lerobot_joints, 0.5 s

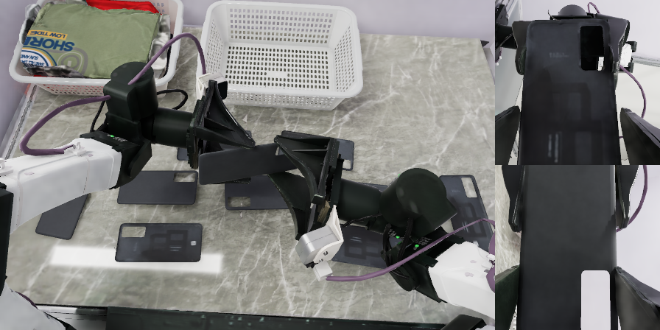R joints 33 74 21 55 -42 -77, 259 -37 220, 26 96 4, 17 -8 98, 76. L joints -22 100 53 34 76 -87, 266 15 224, -14 -99 -6, 16 -8 98, 85. Camera 9 12 702, 46 0 -89, 1 -100 0
{"right_j1.pos": 32.9, "right_j2.pos": 73.9, "right_j3.pos": 20.9, "right_j4.pos": 54.8, "right_j5.pos": -41.6, "right_j6.pos": -77.4, "right_grip.pos": 88, "left_j1.pos": -22.3, "left_j2.pos": 100.2, "left_j3.pos": 53.1, "left_j4.pos": 34.3, "left_j5.pos": 76.0, "left_j6.pos": -87.3, "left_grip.pos": 99}

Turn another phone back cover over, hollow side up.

{"right_j1.pos": 32.9, "right_j2.pos": 73.9, "right_j3.pos": 20.9, "right_j4.pos": 54.7, "right_j5.pos": -41.6, "right_j6.pos": -77.4, "right_grip.pos": 73, "left_j1.pos": -22.3, "left_j2.pos": 100.4, "left_j3.pos": 53.1, "left_j4.pos": 34.1, "left_j5.pos": 75.9, "left_j6.pos": -87.2, "left_grip.pos": 74}
